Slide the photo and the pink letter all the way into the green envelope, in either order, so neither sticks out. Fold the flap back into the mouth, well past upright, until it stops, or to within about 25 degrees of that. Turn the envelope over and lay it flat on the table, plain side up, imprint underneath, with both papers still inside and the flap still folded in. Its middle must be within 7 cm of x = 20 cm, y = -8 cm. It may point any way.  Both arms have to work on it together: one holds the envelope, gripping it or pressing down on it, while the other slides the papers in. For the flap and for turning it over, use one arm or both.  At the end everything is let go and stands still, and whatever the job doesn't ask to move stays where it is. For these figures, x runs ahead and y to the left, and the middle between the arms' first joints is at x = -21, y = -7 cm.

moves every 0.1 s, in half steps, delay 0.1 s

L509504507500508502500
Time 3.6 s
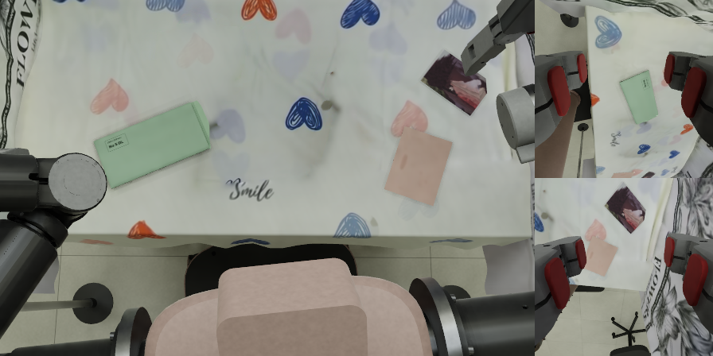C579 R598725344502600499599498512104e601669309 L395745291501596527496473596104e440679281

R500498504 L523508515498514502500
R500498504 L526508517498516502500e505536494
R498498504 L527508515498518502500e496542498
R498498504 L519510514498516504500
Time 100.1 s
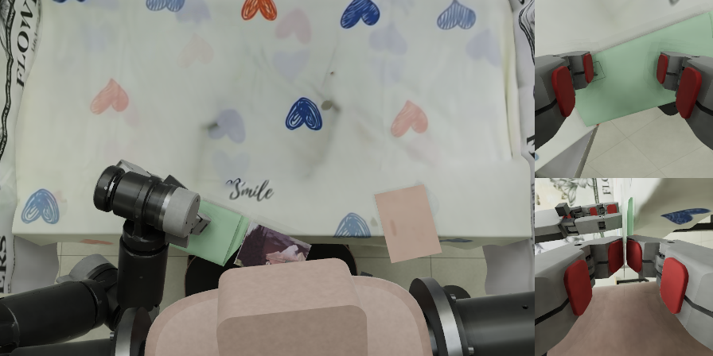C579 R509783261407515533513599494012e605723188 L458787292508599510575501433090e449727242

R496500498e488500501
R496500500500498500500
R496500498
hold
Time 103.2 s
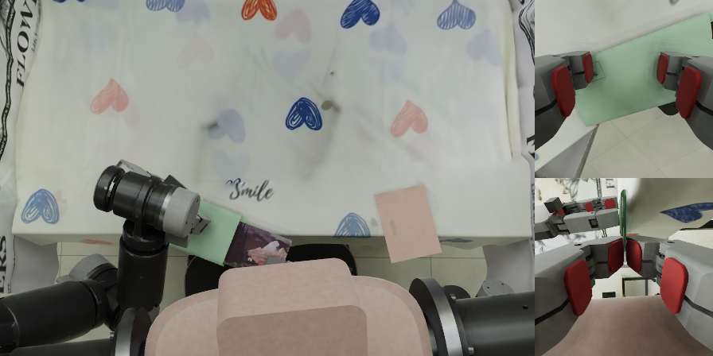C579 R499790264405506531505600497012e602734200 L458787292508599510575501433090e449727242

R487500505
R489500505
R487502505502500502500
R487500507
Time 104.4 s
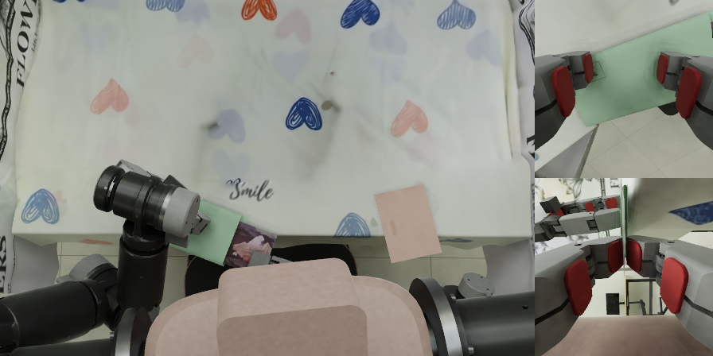C579 R493791266405502531501600498012e601738206 L458787292508599510575501433090e449727242

R496500502
R496500502502500502500
R496500504e505508513
R496502504
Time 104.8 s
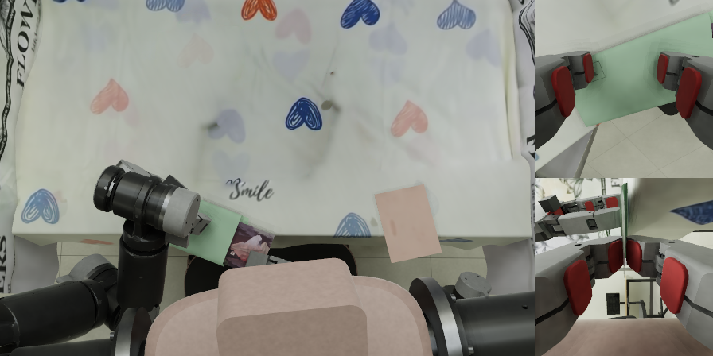C579 R491790267405500531500600498012e600738207 L458787292508599510575501433090e449727242

R496500500
R496500502
R496500504
R496500504
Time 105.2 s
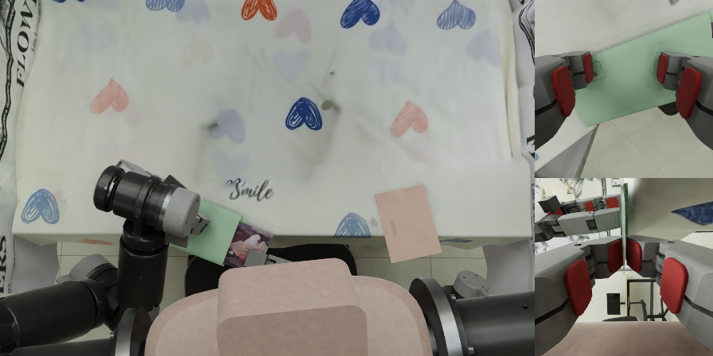C579 R491791267405501531500600499012e600739208 L458787292508599510575501433090e449727242

R496500502
R496500502
R496500502
R496500504e507506511
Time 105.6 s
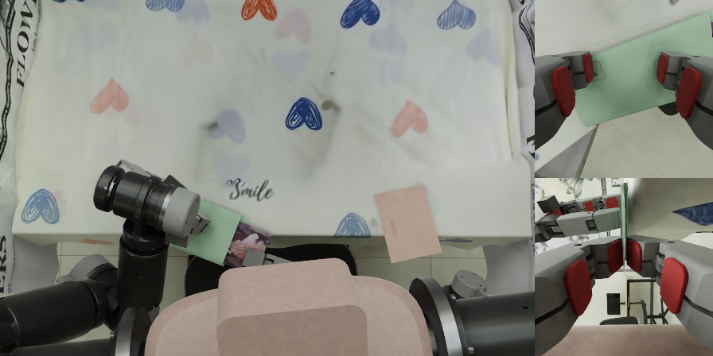C579 R490791267405501531500600499012e600739208 L458787292508599510575501433090e449727242

Re509506509
hold
hold
hold
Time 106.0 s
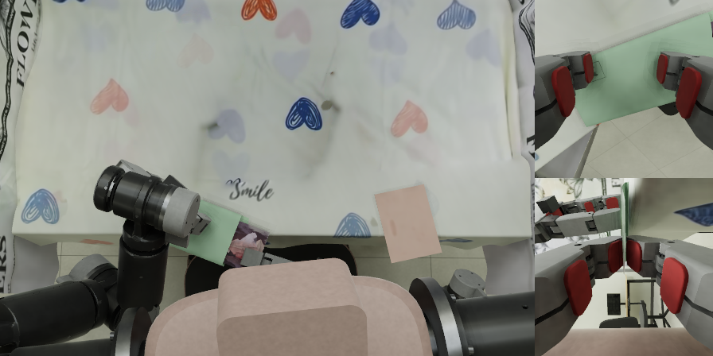C579 R489791267405500531500600499012e601739209 L458787292508599510575501433090e449727242

hold
hold
hold
R500500500500500502535
R500500500500500502535
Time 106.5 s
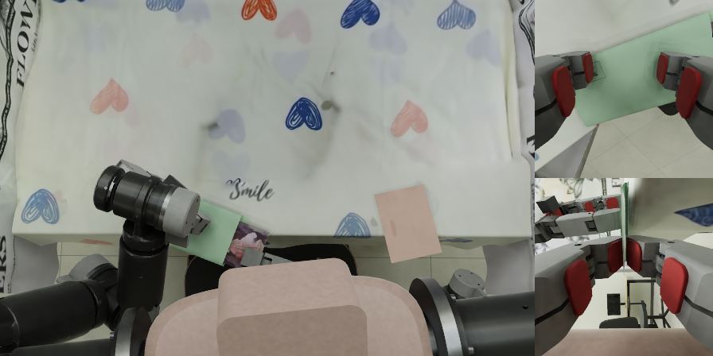C579 R489791267405500531499600499038e601739209 L458787292508599510575501433090e449727242

R500500500500500500509
hold
hold
hold
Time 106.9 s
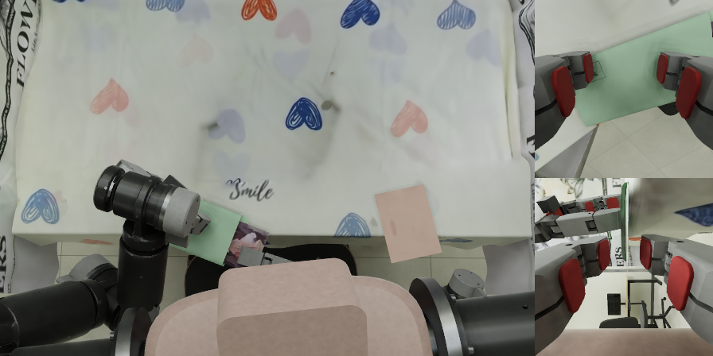C579 R489791268405500531499600499043e601740209 L458787292508599510575501433090e449727242

hold
hold
hold
hold
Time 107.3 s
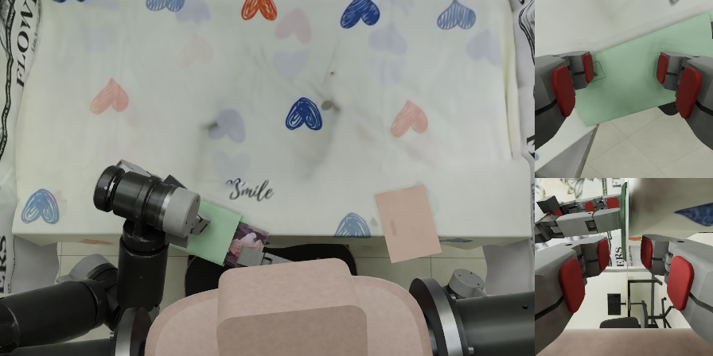C579 R489791267405500531499600499047e601740209 L458787292508599510575501433090e449727242

hold
hold
hold
hold
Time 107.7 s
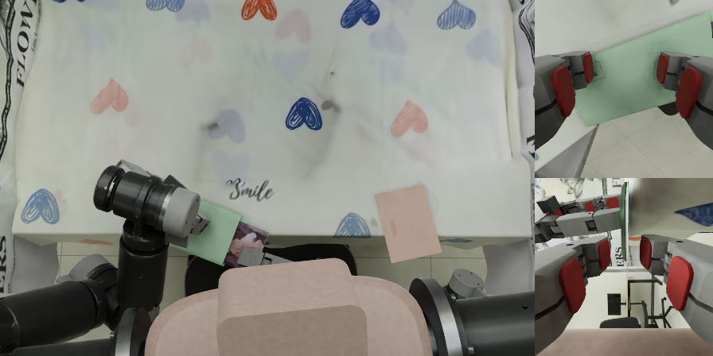C579 R489791267405500531499600499043e601740209 L458787292508599510575501433090e449727242

hold
R513500495
R523500492
R525502491
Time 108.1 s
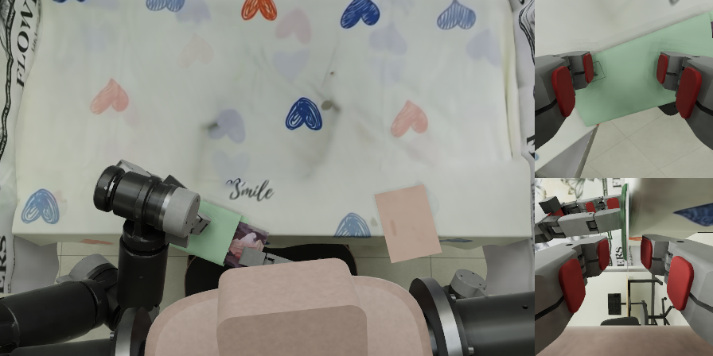C579 R491791267405500531499600498047e602739209 L458787292508599510575501433090e449727242

R517500494
R517500496
R523500492
R525502491
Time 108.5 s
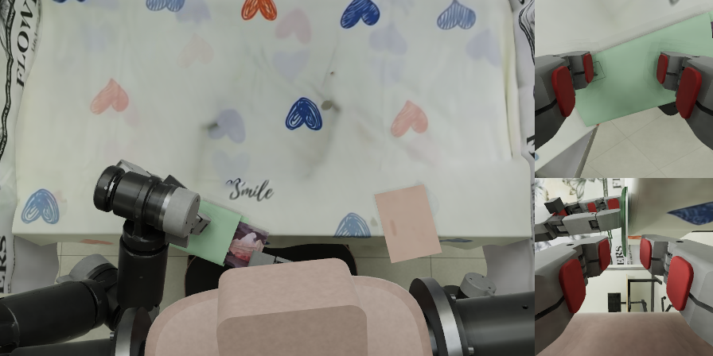C579 R496791265405500531499600498044e605739208 L458787292508599510575501433090e449727242

R515502494
R517500494
R525500493
R527502491
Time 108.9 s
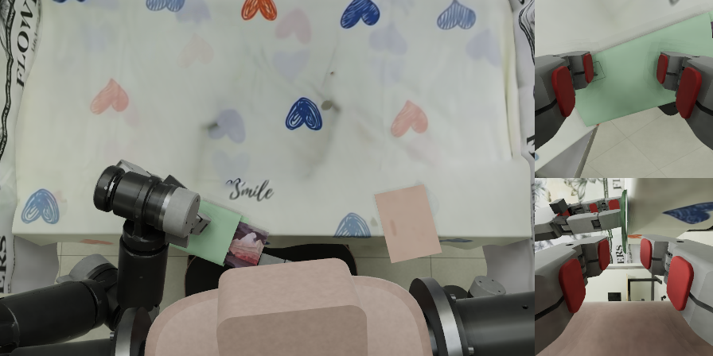C579 R500791264405500531499600499047e607738207 L458787292508599510575501433090e449727242

R515502496
R515500494500502498500
R521496490500504498500
R526498487498506496500
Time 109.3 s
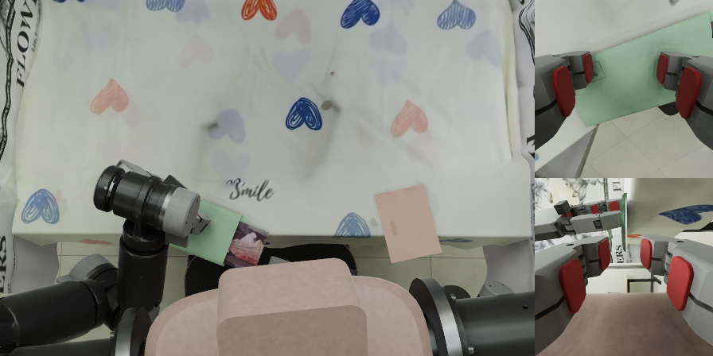C579 R504791262405500533500600498043e609736204 L458787292508599510575501433090e449727242

R525498489498506496500
R526496487498504496500
R519498492
R517500492498504498500
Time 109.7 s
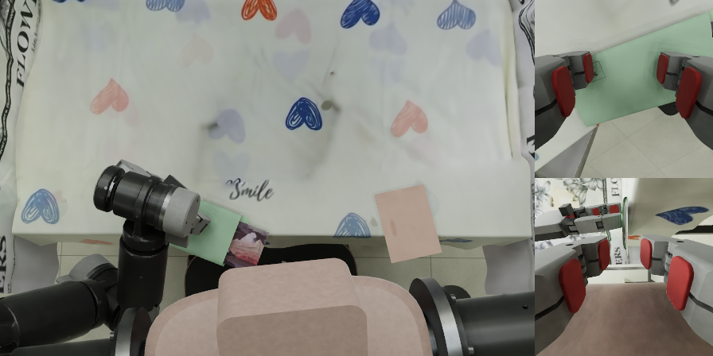C579 R509790260407503536503600498047e610732198 L458787292508599510575501433090e449727242

R523498490498506496500
R525498489498506496500
R525498491498506498500
R525498491498504498500
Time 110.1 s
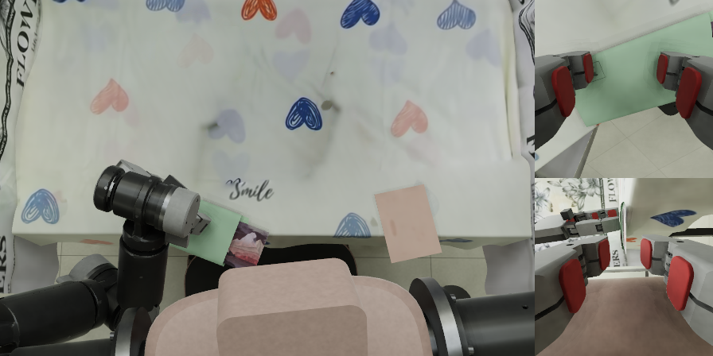C579 R515790258409506540505600496044e611729194 L458787292508599510575501433090e449727242

R525500493498508498500
R527500495498514498500
R527500495498514498500
R525498497500514500500
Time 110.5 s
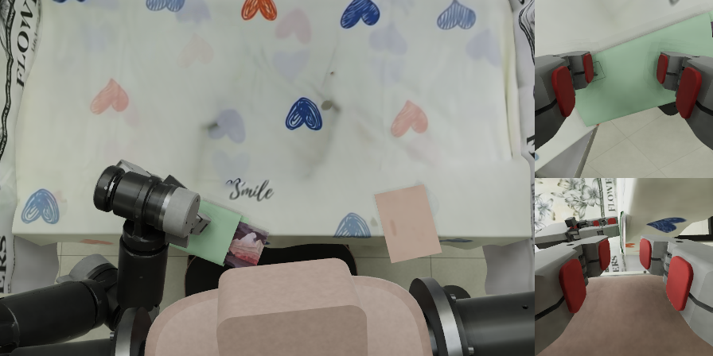C579 R521789257412508547507600495044e610725191 L458787292508599510575501433090e449727242

R526500499500514500500
R528502499498514498500
R526502499498516498500
R522502500498514500500
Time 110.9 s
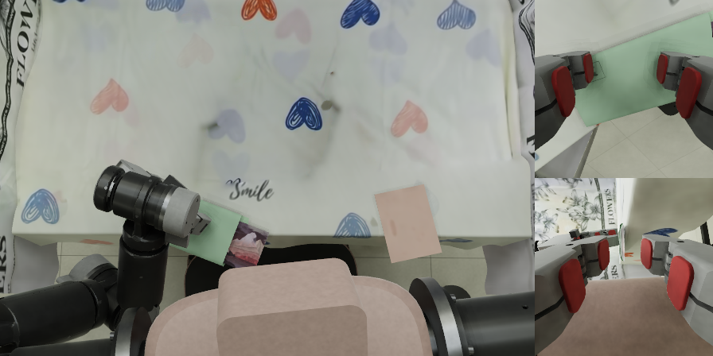C579 R526789257418509557507600495046e608722188 L458787292508599510575501433090e449727242

R522500500498512500500
R526500499498514500500e476492495
R526502499498516500500e474494497
R522502502500514498500
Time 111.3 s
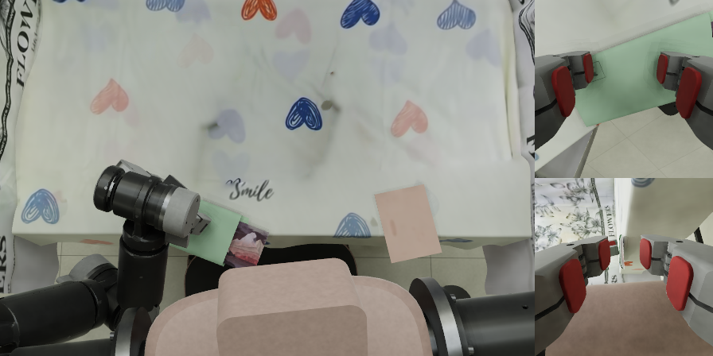C579 R532789257425510565506600492044e604721187 L458787292508599510575501433090e449727242

R522502500498512498500
R526502501498514500500
R528500499500514500500
R526502499498512500500
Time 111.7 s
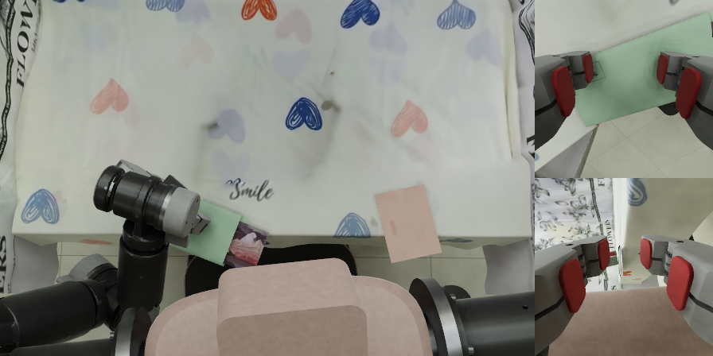C579 R537789257432511572506599492047e602720187 L458787292508599510575501433090e449727242

R524502501498512500500
R526500503500512498500
R528502503498510500500
R528502503498510500500
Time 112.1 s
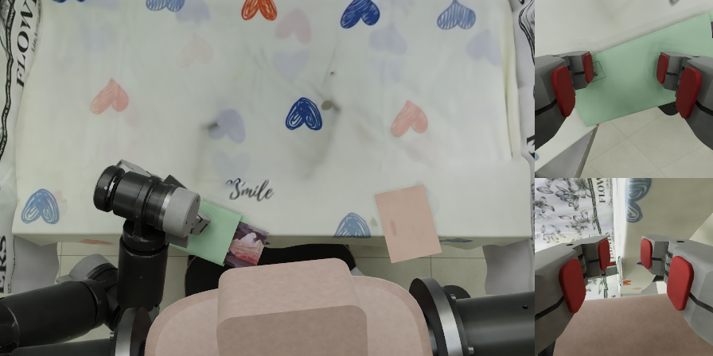C579 R543789258438512578506599490044e602720187 L458787292508599510575501433090e449727242

R520500502500508500500
R520502502500508500500
R524502503500508500500
R526502503498510500500
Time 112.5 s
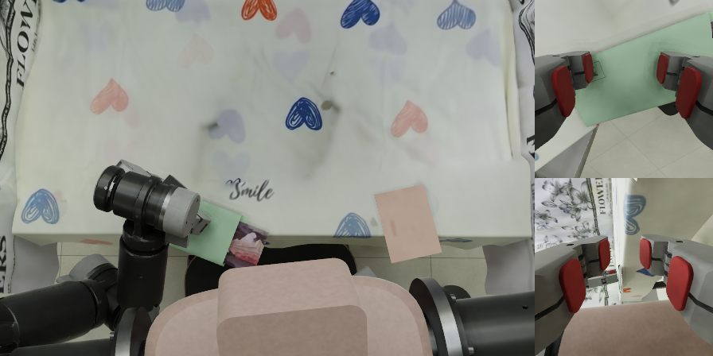C579 R548790258444512582505599489046e601721187 L458787292508599510575501433090e449727242

R528502503498510498500e490500503
R524500503500508500500
R524500505500508500500
R526502503498510500500
